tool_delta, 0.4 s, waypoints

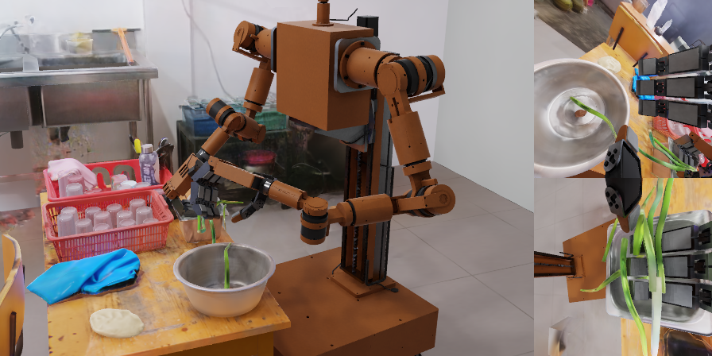R -186 807 1894, 79 61 2, 50 -63 -60, 12, tips -136 -60 124, -114 -77 116, -88 -100 114, -68 -127 103. L -117 700 1601, -21 95 -24, -94 -26 -21, 35, tips -136 63 125, -132 105 125, -106 129 124, -82 153 113. Base. Camera 913, 0 34 94, 100 0 0

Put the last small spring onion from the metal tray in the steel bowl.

R500500500500500500499t500500500i500500500m499499500r499500500 L382454460476501544499t500500500i500500500m500500500r499501500 B500500501
